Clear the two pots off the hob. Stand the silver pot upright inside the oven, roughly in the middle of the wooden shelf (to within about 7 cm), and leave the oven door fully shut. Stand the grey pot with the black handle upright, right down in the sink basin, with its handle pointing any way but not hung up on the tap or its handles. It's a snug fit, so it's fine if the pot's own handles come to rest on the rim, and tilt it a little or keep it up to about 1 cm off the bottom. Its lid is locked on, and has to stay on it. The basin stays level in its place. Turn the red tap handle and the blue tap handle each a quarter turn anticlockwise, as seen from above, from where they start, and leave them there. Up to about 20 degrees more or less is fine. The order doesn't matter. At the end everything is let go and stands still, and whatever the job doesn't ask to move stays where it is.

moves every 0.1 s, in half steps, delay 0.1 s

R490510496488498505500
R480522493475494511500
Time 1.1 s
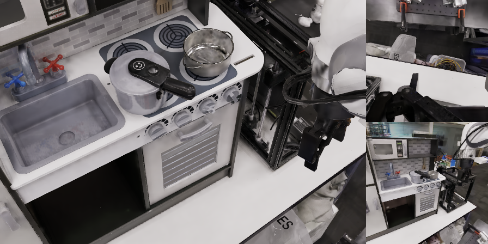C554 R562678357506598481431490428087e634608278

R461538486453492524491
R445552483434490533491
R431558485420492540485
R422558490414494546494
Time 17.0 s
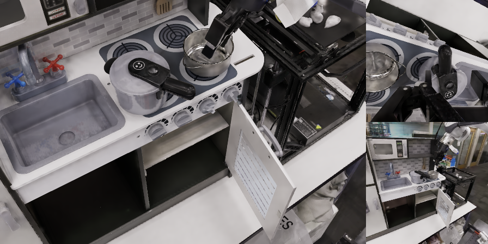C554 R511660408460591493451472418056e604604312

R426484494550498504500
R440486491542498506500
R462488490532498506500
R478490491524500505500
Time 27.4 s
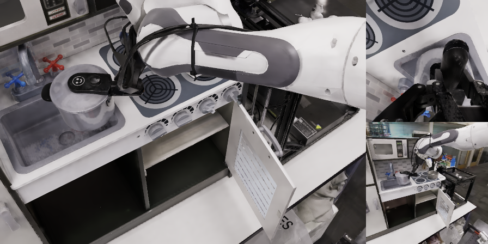C554 R465684405453588502500502400030e583612323

R452538494496490508490
R456546500496490508490
R448546499498492508490
R444548495498492508490
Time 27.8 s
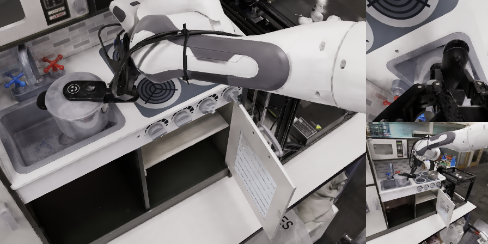C554 R462689403453588500502501400030e580613324

R430540489498492508490
R421532482498492508490
R415526482498492510490
R417522484498492510490
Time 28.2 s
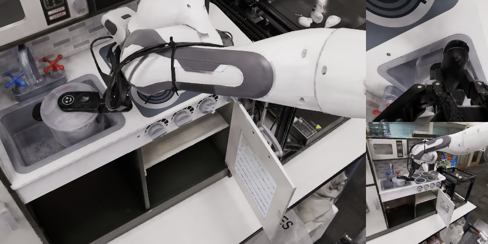C554 R457695401454589499504501400030e577616325

R430518489498494508490
R440522493498496508490
R448524497498498508490
R456522498498498508490
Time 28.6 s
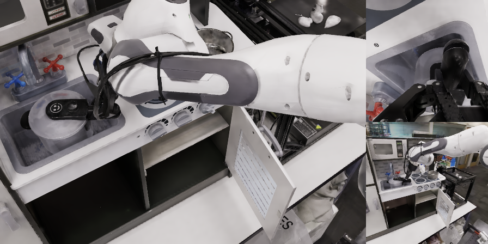C554 R452698399453588498506501400030e573618326

R460522498496500508490
R464522500496498508490
R466522500496498508490
R466520500496498508490
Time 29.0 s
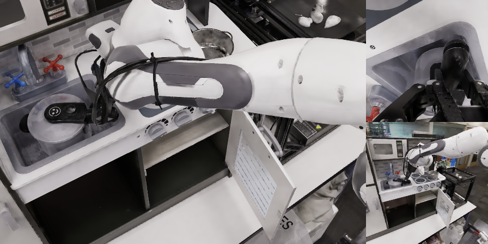C554 R450700399453588498506501400030e572619327

R466522498498498508490
R468522498498498508490
R468518498498498508490
R470516497496498508490
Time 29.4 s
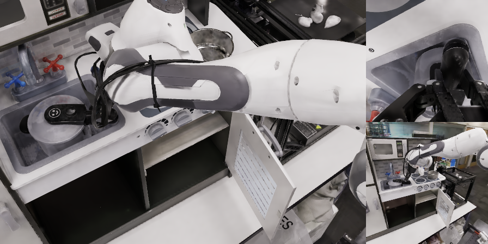C554 R450702400453588498506501400030e571619327

R472516497496498508518
R472516497496496508518
R472516497498496508518
R474516497498496506511
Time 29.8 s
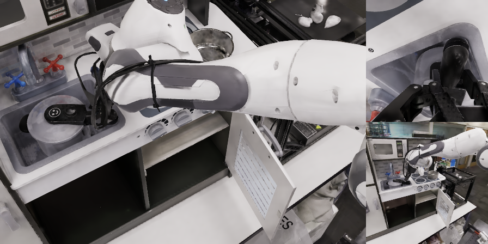C554 R449702399452588498505501400043e571620328

R478516497498496506500
R482512499
R490506504
R496498504
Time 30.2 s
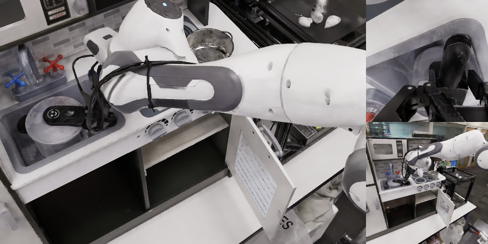C554 R447704399450587496507500400048e570621328

R500496502
R502494500
R504496498
R504498498
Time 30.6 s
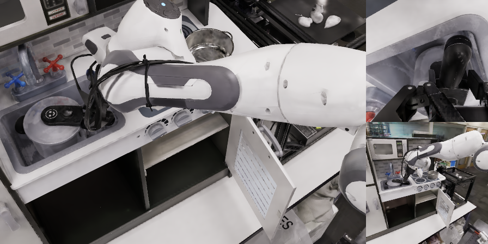C554 R446704399449586496507500400048e569622329

R506498498
R506498498
R506498498
R504498496
R504498496
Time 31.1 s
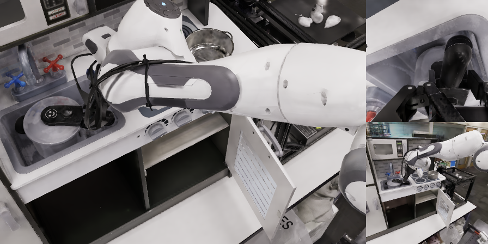C554 R446704400450586497507500400048e569622329

R504498496
R504498496
R504498496
R504498496
R504498496
R504498498
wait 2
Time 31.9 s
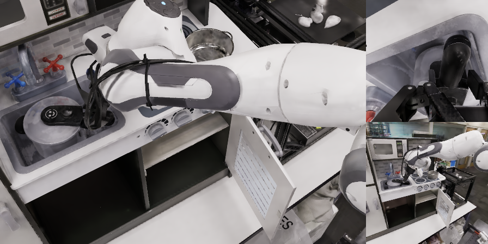C554 R446704399450586496507500400048e569622329

hold
R502504498
R502504498
R502504498
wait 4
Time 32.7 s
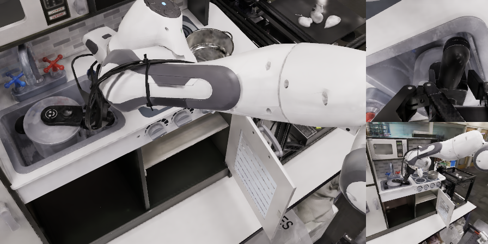C554 R446704399450587496507500400048e569621328

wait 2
R506476500
R510454500
R514446501515490489500
R518448501527480477500
R516452501544468466500
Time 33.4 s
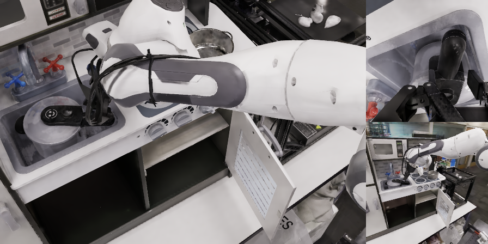C554 R448699399451587497510502401048e571620327

R508454502552462460500
R500456502558458459505
R496456502560456457505
R494456502564454457509
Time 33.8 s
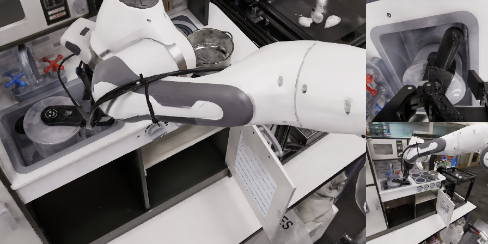C554 R450692396466593511532523408050e571618322

R492454500566452457505
R488456497568450459509
R486456495568450459505
R480458495568450461509
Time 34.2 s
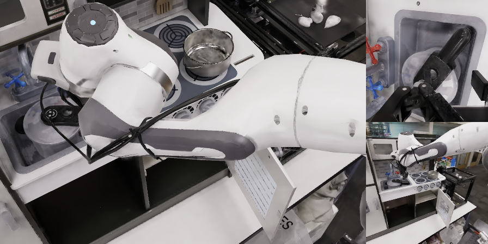C554 R448686393478591534559540430060e569617317

R478462493568448461505
R472472497568448463509
R464480502568446465505
R457492510566446469509
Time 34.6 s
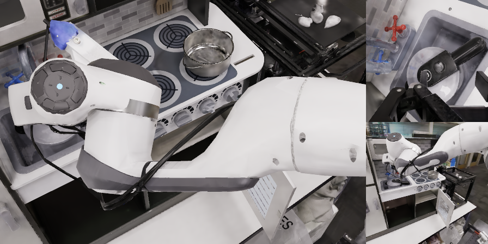C554 R444681390483580557581545462069e568617312

R455500516563446471500
R455508522561448473507
R453514524559450475500
R451516524557452475500
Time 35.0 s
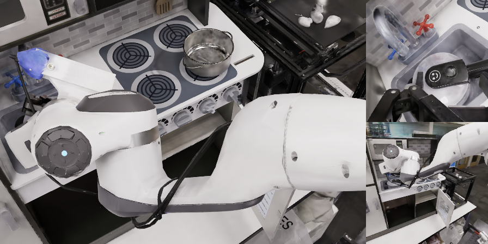C554 R440681391475563574592539498077e567617309

R449518522555454479500
R449518518553458481500
R449518514549460484500
R449518512547460486500
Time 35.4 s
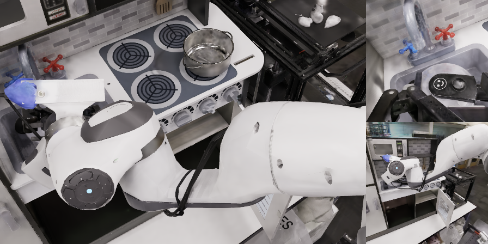C554 R435683394465546581593524527079e565618309

R449516510545462486500
R453514510539466488500
R456514508535468490500
R458510504530472493500
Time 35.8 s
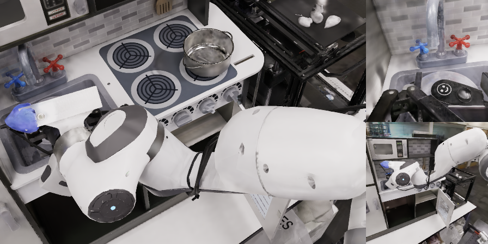C554 R432685395454533582588509546079e563620309

R458508504526476495500
R451512524520486499500
R444518543516494501500e447552525
R433522563516498505500e434568533
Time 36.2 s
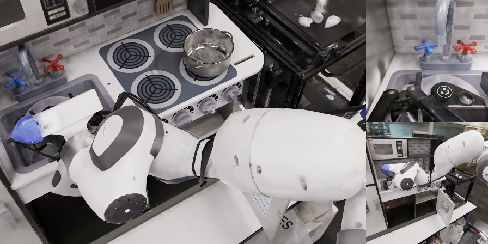C554 R430687397448527581585501553079e561622309

R426526577516500507500
R426528581514500507500
R426526577514500507500
R431520567510498506500
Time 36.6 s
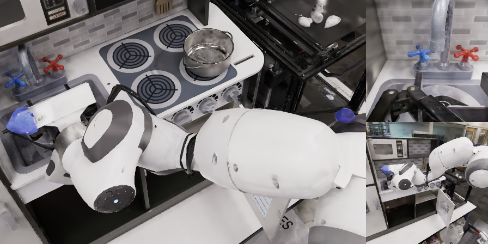C554 R426689407450524584586500551079e555628313

R437516557508498504500
R448512546506498504500
R456512540
R463512526
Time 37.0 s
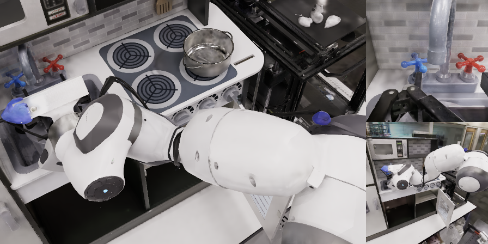C554 R422690415452520585587499549079e550634317

R467512514
R470512507
R470512503
R470514503
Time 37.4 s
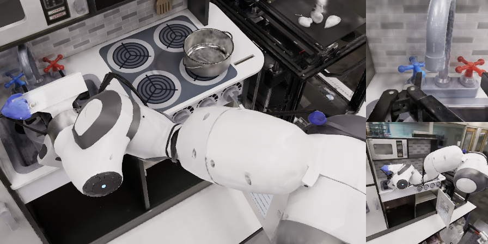C554 R421690417452519585587500549079e549636318

R472514503
R474510505
R478502505
R484494503
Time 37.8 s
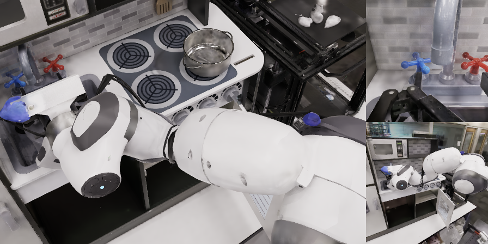C554 R419693417451520585586500550079e548638319

R492490502
R498492498
R502494498
R504498496
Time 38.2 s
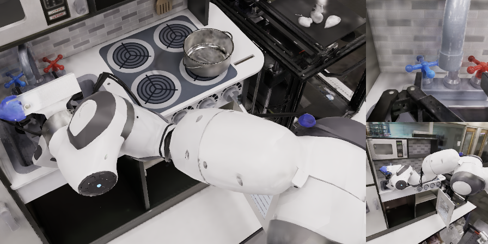C554 R417692418450519584586499551079e547640320

R506500498
R506500498
R506500498
R506500498
R506500498
R506500498
R506500498
R506500498
R506500498
R506500498
R504498498
R504498496
R502498496
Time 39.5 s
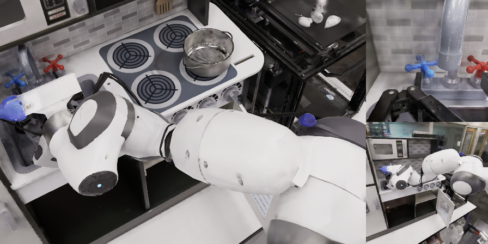C554 R418692418450519584586499551079e547640320

hold
hold
hold
hold
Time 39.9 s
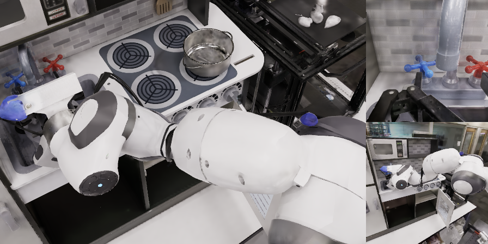C554 R418692418450519584586499551079e547639320

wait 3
R496498510
R489498517498500502500
R489498523
R487496529
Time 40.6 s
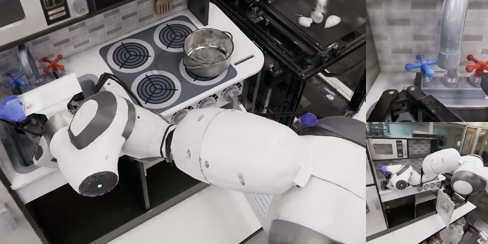C554 R418692418450520584586500551079e547639320

R489498529
R491500526
R491502522
R493504520
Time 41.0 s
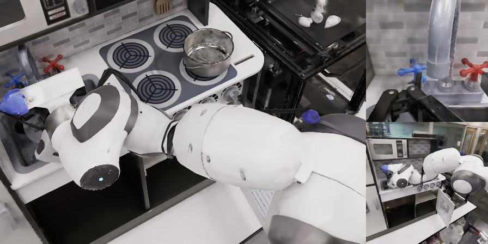C554 R419691420451520585586500550079e548639321

R497502520
R497502518
R495502516
R493500514
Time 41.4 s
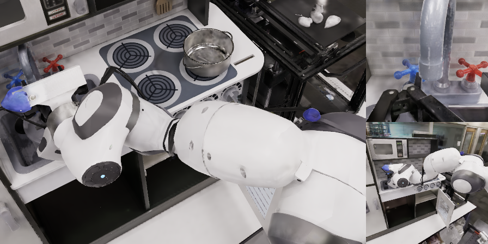C554 R420692422451521585587500550079e548639321

R493500512
R492500510
R492500510
R492500510
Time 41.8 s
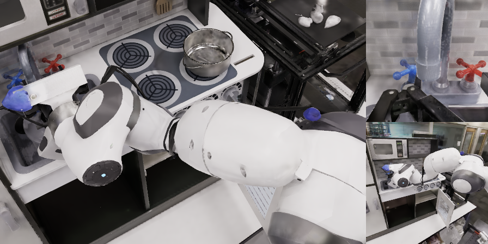C554 R420692422451521585587500550079e548639322

R492498508
R490498506
R490500504
R490502502
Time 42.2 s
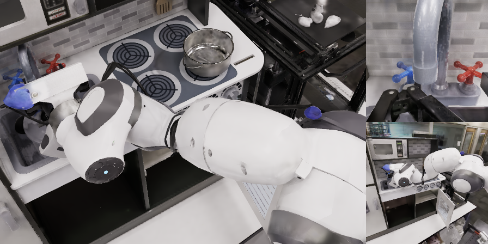C554 R420691423450521584586500551079e548640322

R494504502
R496502500
hold
hold
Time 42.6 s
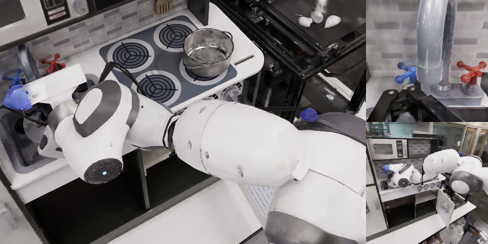C554 R419692423450520584586501551079e547641322

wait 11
R504500504
R504500508
R505500514
R505500518
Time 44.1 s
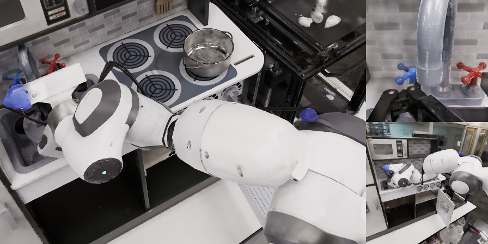C554 R419692423449519584586501551079e547641323

R505500522
R503500524
R501500524500498500500
R499500524
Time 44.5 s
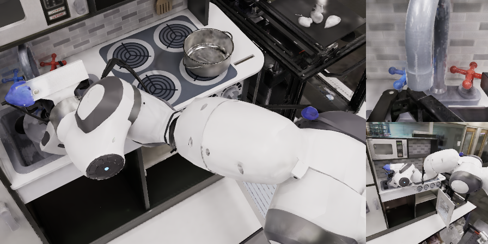C554 R420692425450520584586501551079e547641323

R499500526
R497500526
R495502520
R491502514
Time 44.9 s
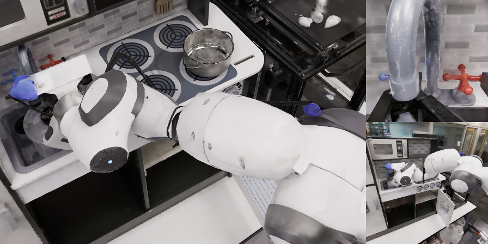C554 R421691428450521584586501551079e548641325

R490504510
R488504507
R488504507
R488504507
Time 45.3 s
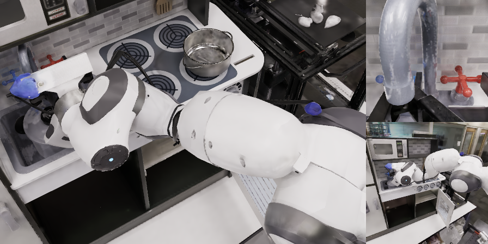C554 R422691429450521584586501551079e548641325

R490506508
R492506506
R494504504
hold
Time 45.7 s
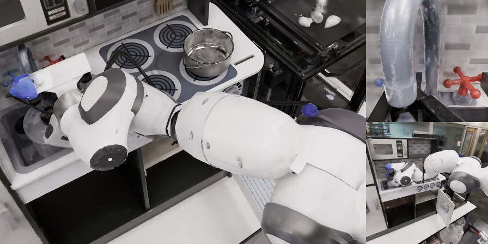C554 R420692429449520584585501552079e547643326

hold
hold
R502498498
R504498498
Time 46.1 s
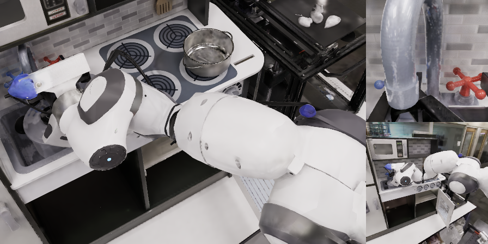C554 R420692430449519584585500552079e547643326

R504498498
R504498498
R504500498
R504500498
R504500498
R504500498
R504500498
R504500498
R504500498
R504500498
R504500498
R510498496
R516496493
R525494489
R529494483
R531496477
R535496472
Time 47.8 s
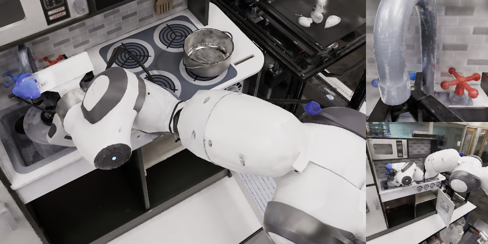C554 R422691429448520583585500553079e548641325

R541496472
R545494470
R552490468
R556486465
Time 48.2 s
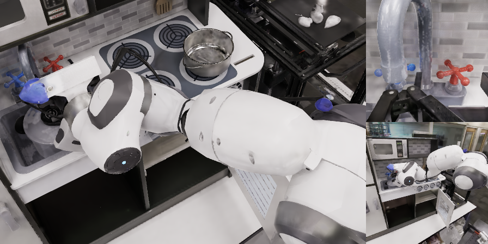C554 R426691425447521582584500554079e551636322

R562480451
R567474439502506502500
R572466425502506502500
R574462415502508502500
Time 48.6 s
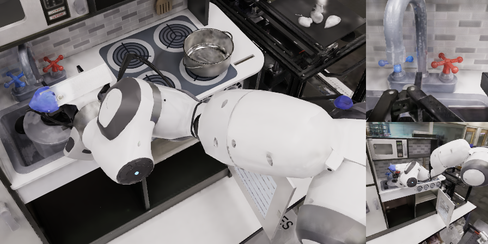C554 R432690418447521582584500554079e556628318

R572460429491514516500
R569462447483522529500
R577464476470532547492
R586470498459542556492
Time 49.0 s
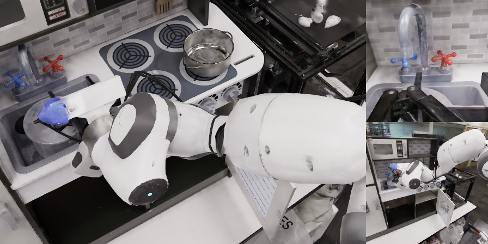C554 R439684407449521583586509551078e565619312

R596472513455548566487
R601472519450550572494
R605472521452552578489
R607472521452554580494
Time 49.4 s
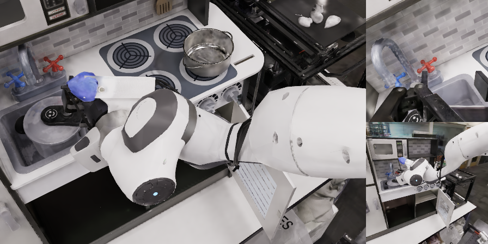C554 R451680408458525587585546528064e573614310

R609474525454556580489
R609474527454556580493
R609476529456556580488
R609480529458558580494
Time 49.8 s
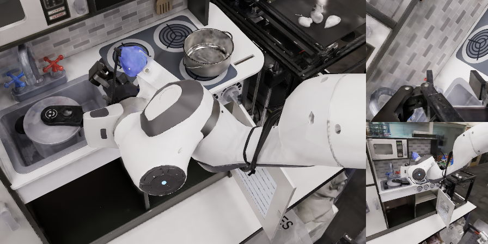C554 R464675411469530590561579495053e582609310

R611484531460558580488
R611488529460560582494
R611492529462560582488
R611494529464560580494
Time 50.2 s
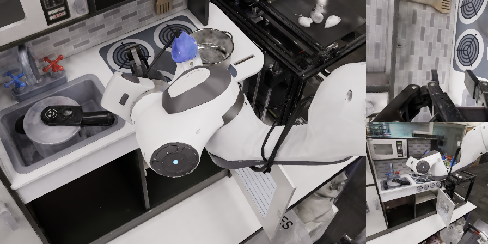C554 R477672415478536591520592468040e590606310

R609498529466562578491
R609500527468562579500
R605504527470562579500
R605508527472562577500
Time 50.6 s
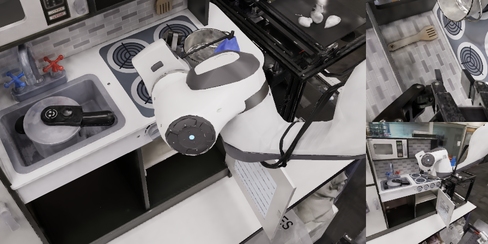C554 R491670420487543589472585455031e598605310

R605512527474564575500
R603516525474564575500
R601518525476564575500
R601518525476564575500
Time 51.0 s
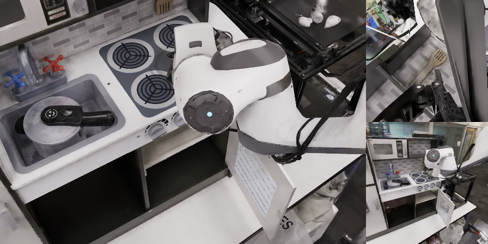C554 R504671424494549587431561461031e604604310

R603518525478566573500
R603518525478566573500
R593516521483562567500
R585516518483558561500
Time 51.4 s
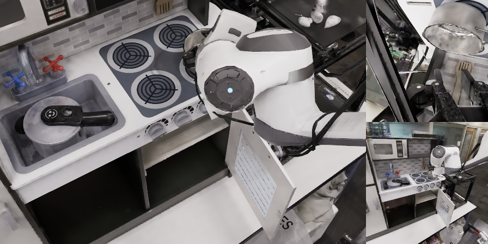C554 R517673429500555584406528482031e609603310

R568514511486548547500
R554512507488538537500
R536508502491526524500
R524508499491518516500e500500492
